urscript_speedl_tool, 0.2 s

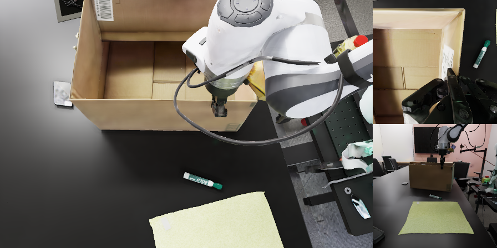R 74 629 247, -1 100 1, 2 1 -100, 5. Camera 876, 0 96 29, 100 0 0

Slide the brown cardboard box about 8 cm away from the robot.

speedl(in_tool([-0.073, 0.017, 0.000, 0.00, 0.00, 0.00]), a=5)
rq_move(254)
